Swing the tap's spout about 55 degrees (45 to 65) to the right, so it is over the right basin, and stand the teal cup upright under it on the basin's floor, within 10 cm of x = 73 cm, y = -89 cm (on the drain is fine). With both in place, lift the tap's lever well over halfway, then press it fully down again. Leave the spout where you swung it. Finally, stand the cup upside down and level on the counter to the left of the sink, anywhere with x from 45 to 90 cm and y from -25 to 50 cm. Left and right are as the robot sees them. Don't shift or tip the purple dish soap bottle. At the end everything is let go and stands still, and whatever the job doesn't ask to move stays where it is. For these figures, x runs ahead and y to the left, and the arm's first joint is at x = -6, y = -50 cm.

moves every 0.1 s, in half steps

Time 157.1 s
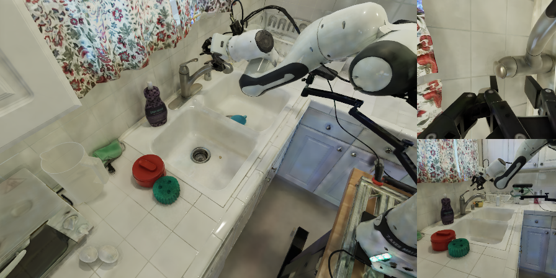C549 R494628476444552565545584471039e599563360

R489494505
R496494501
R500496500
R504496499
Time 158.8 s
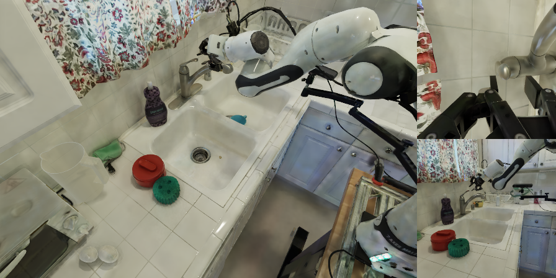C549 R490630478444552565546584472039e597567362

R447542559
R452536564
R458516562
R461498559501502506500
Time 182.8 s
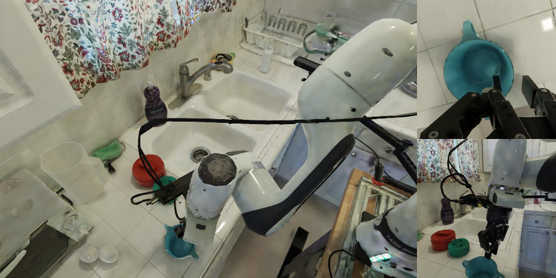C549 R489675308479598505577514562032e595546330

R521466468567494547500
R516472465566494549500
R507478463565492552500
R502484467563490552500
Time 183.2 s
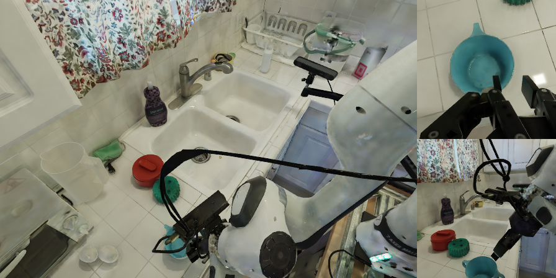C549 R492672303456582537573509568032e597540313

R500492465561490555500
R499500463557488556500
R498510459557488554500
R499526455554488552500
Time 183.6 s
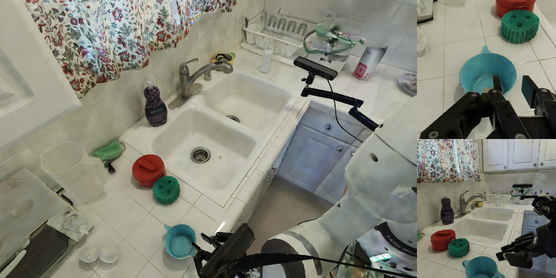C549 R494668299435549558569506572032e594542303

R494542452554490552500
R492558452554490550500
R488578460554490550500
R479594466554492550500
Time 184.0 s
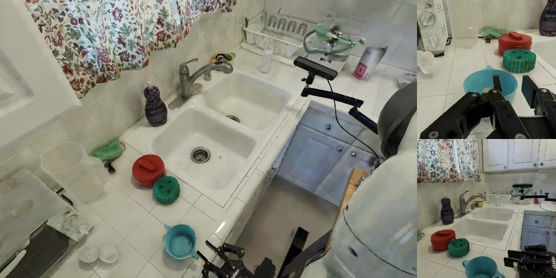C549 R497668295426515565566503575032e582552294

R473606476547492548500
R472614480542494543500
R473594484526494529500
R475568484515494517500
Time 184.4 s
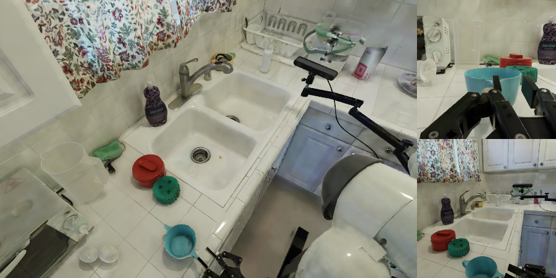C549 R496681294426482565566499575032e567579281

R476540485504494507500
R478518485501492504500
R480512486500492502500
R484514487500492500500
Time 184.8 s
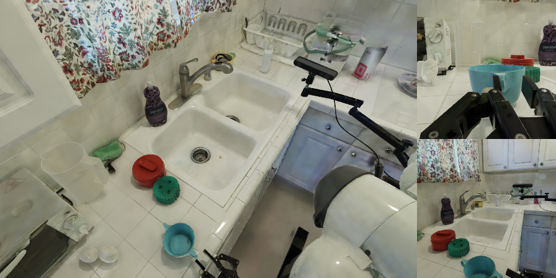C549 R494682293426479564566501575032e566584280

R489516490500492500500
R494518491500494498500
R499518494
R501514498
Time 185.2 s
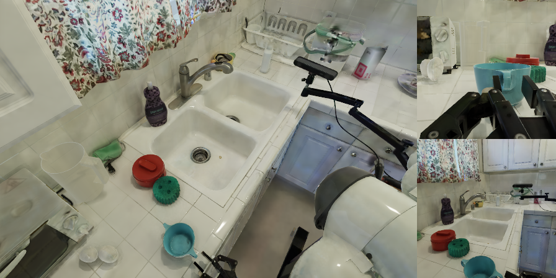C549 R493683292424479562563500577032e566584279

R502510500
R500506502
hold
hold
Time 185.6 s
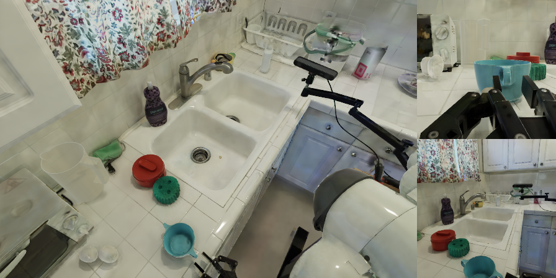C549 R494684292424480562563500577032e566585279

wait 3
R494498508
R485496514
R478494520
R473494525
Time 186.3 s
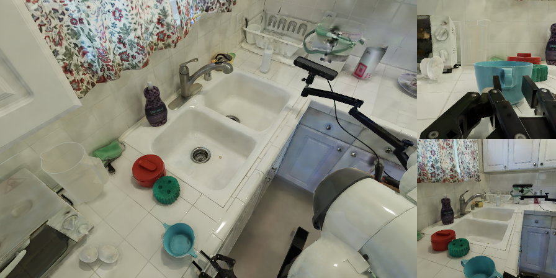C549 R492684293424479562563500578032e566585279

R480494519
R489494513
R496496507
R499496502
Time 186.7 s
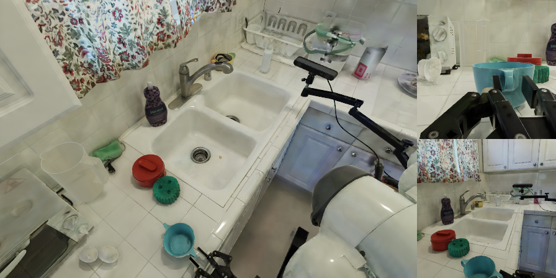C549 R490684295424479562563501577032e565585280

R499496502
R499496502
R499494502500500498468
R499494502500500498468
R500494502501500498469
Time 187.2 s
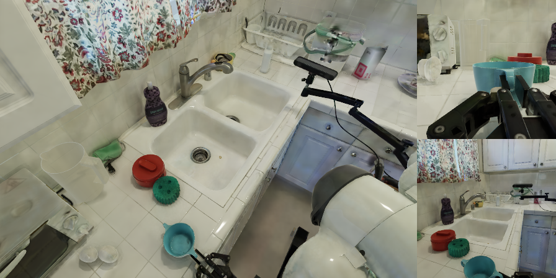C549 R490684295424479562563501577015e565585280

R500494502501500498485
R502496500501500498491
R504496499502500500491
R504496499502500500491
